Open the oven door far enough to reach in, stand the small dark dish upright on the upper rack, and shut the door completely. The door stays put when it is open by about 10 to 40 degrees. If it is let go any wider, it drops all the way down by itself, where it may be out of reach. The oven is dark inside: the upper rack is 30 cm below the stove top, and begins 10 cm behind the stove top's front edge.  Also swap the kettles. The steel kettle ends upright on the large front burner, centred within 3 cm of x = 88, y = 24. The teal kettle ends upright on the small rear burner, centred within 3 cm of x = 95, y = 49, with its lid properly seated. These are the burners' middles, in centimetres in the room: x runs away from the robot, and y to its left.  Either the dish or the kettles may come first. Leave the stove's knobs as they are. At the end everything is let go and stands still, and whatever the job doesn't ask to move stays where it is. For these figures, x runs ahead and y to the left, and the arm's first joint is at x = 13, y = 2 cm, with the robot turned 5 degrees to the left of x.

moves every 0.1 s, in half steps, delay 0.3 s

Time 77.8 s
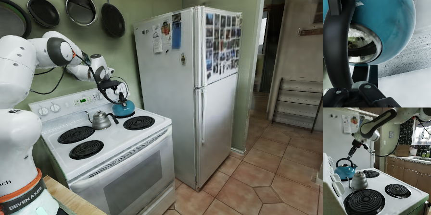C521 R388584556495588548404508474063e384497412

R451508372472522504500
R466506404480516503500
R484502438490510502500
R494500461494506501500
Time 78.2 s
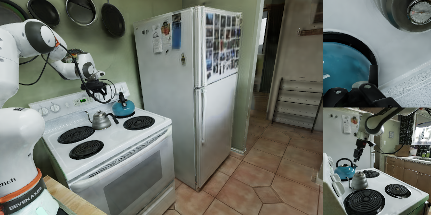C521 R377586534499596528401502488063e377487403

R496500474
R495498481
R493498483
R493496483
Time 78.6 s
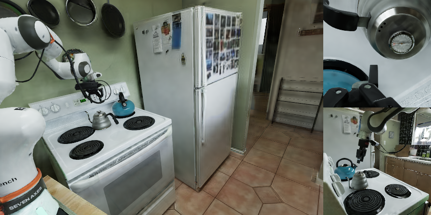C521 R374587525499598520400500495063e376483399

R494496485
R494496489
R497496494
hold
